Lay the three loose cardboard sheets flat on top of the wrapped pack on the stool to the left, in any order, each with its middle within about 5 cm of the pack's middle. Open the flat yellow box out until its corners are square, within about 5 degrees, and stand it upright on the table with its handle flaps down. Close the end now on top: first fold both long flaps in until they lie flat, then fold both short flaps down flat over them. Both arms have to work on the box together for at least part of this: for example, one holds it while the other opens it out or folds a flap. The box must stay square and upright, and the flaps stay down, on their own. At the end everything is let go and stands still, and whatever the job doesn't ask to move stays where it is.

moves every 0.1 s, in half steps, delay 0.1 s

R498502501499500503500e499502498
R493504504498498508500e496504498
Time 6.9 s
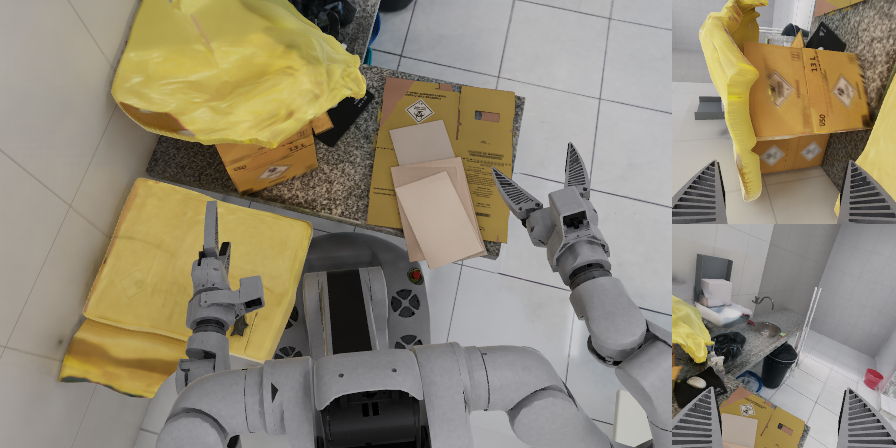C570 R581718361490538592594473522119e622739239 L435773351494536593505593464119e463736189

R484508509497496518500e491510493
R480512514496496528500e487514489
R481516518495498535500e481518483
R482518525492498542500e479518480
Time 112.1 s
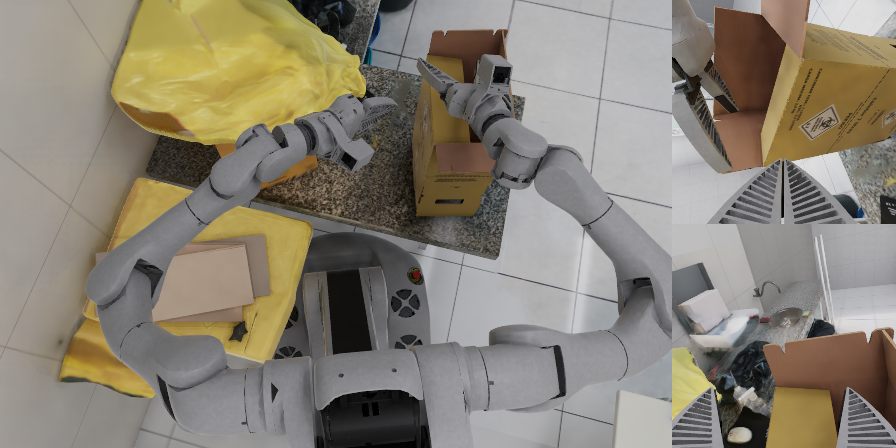C570 R555746430479548585597524511119e623735296 L526754409570545555465589472000e399726310

R497514502
R497514502
R498510504
R499508503
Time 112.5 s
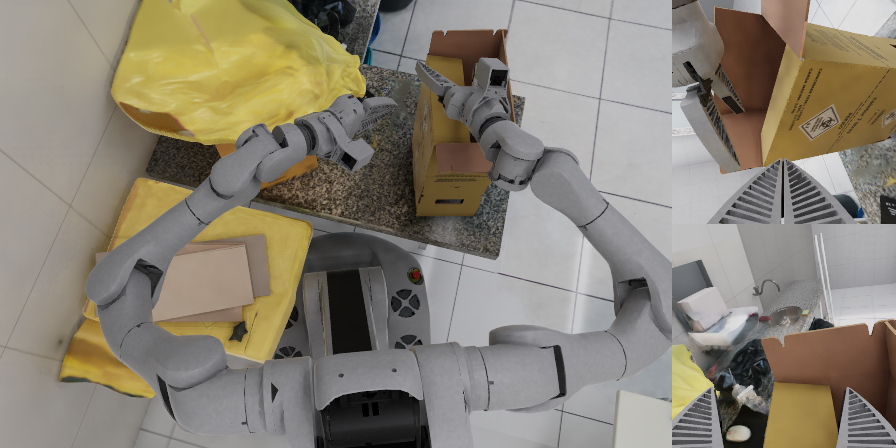C570 R555749430479548585597523511119e622736296 L526754409570545555465589472000e399726310

R499508503
R499508503
R499506503
R499506503
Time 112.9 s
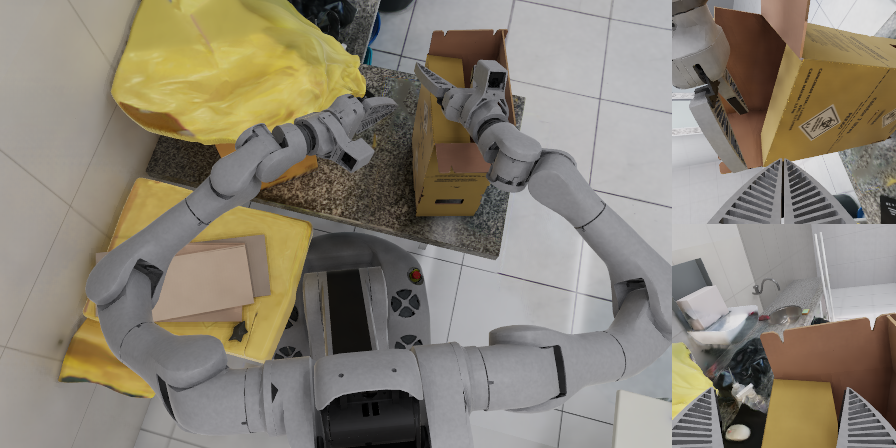C570 R555750431479548585597524511119e622737296 L526754409570545555465589472000e399726310

R499506503e493512500
R499506503e493512500
R499506503
R500506504
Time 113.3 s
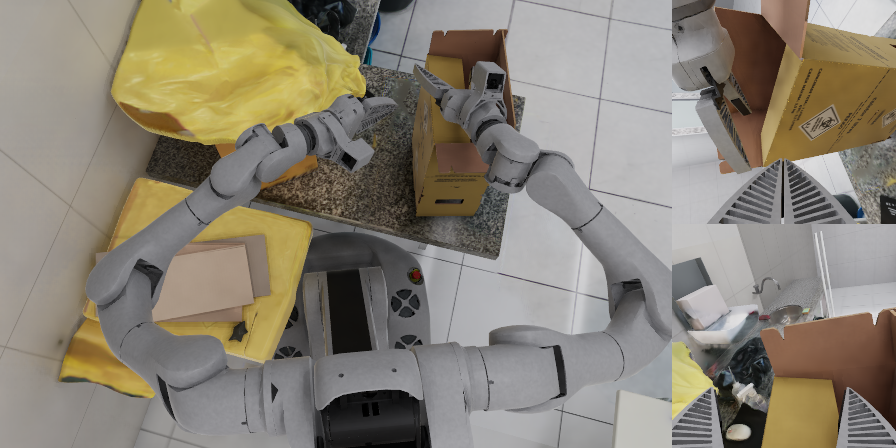C570 R554751431479548585596524511119e621739296 L526754409570545555465589472000e399726310

R499508503
R498506501
R498504501
R498506501
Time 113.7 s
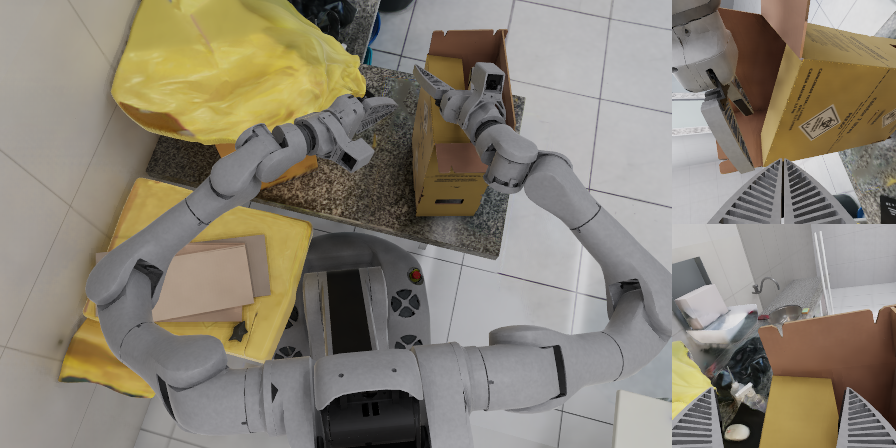C570 R554753431479548585597524511119e620739295 L526754409570545555465589472000e399726310

hold
hold
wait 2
R505506504
R508512505
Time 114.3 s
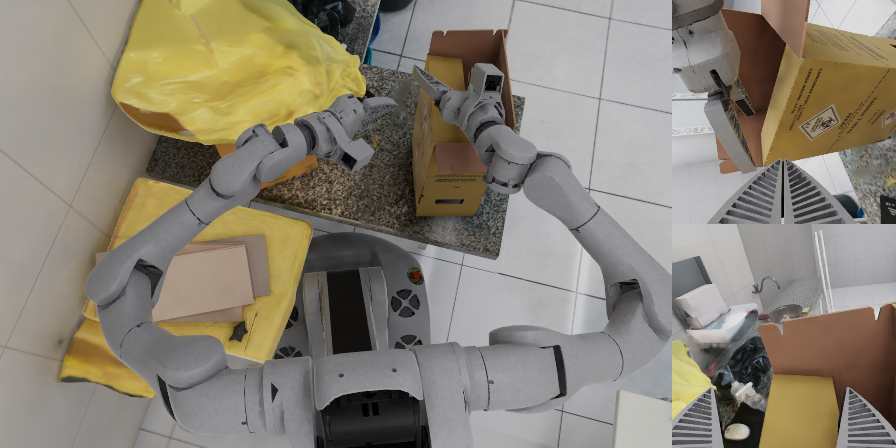C570 R554754432479548585597524511119e620740295 L526754409570545555465589472000e399726310

R510516506501500497500
R509514504
R506512503
R506512503
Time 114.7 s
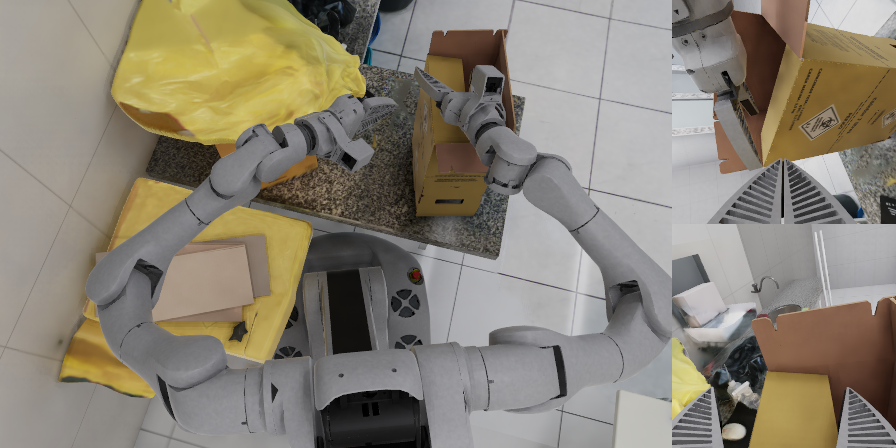C570 R555756432479548585597523511119e620740294 L526754409570545555465589472000e399726310

R505512504
R504512502
R502508503
R502508503
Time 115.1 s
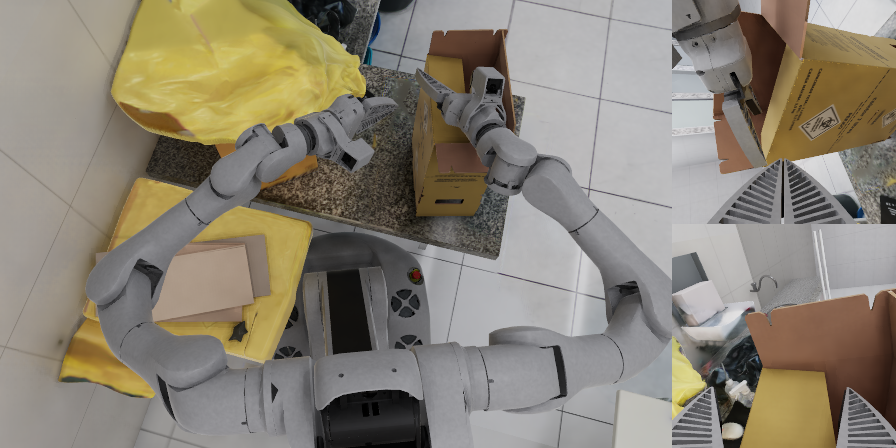C570 R556759433479548585597523511119e620741294 L526754409570545555465589472000e399726310

R502506503
R501504502
R501506502
R501508502
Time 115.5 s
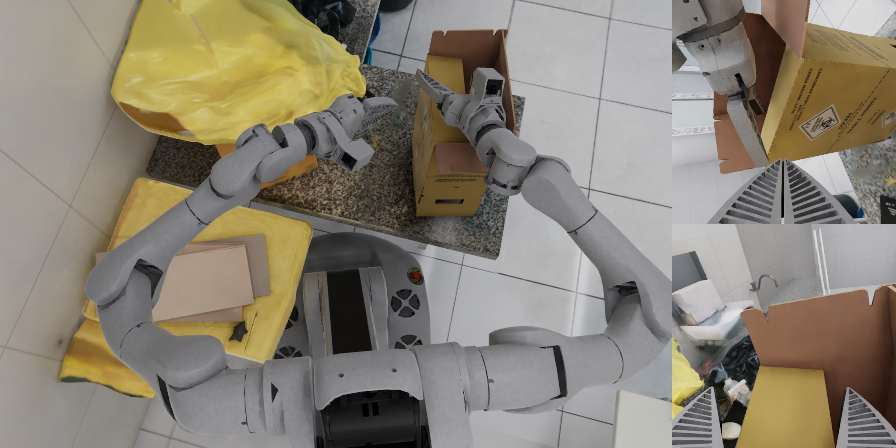C570 R556760433479548585597523511119e620741293 L526754409570545555465589472000e399726310

R501508502
R499506503
R499506503
R499504503
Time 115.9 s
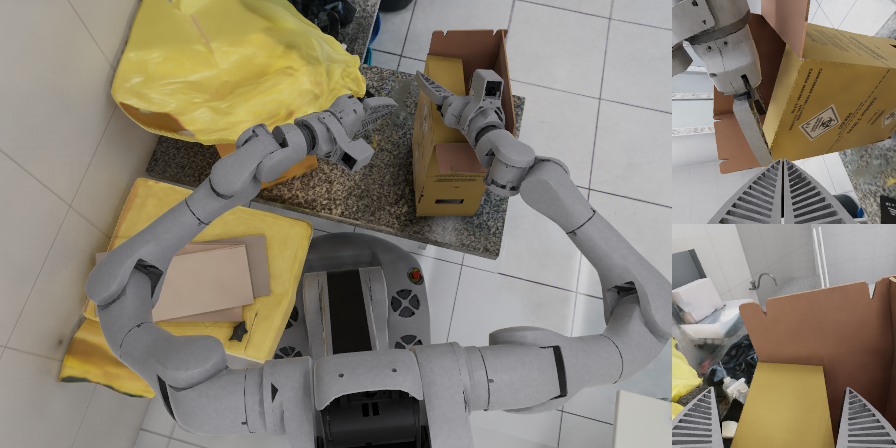C570 R556762434479548585597523511119e620742293 L526754409571545555465589472000e399726310

R499504503
R499506503
R501504502
hold
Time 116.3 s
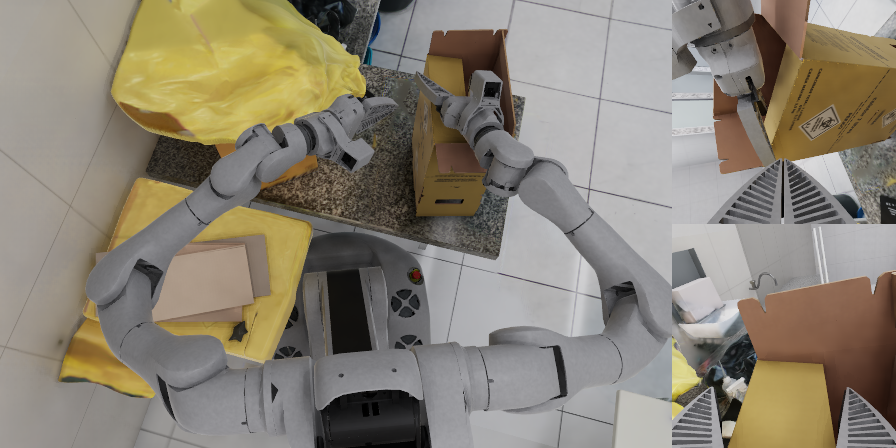C570 R556763434479548585597523511119e620742293 L526754409571545555465589472000e399726310

hold
R501498502500500500495
R501498502500500500495
R501498502500500500495
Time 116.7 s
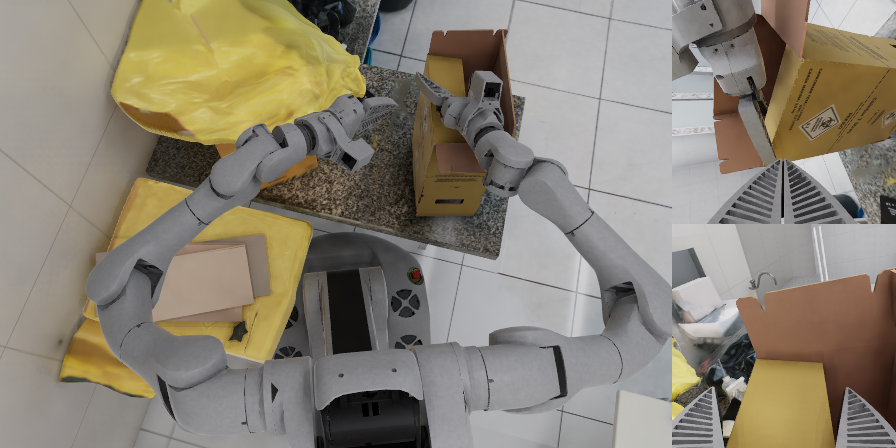C570 R557763434479548585597523511114e620742293 L526754409571545555465589472000e399726310

R500498500500500500495
R500500500500500500495
R500500500500500500495
R500500500500500500495
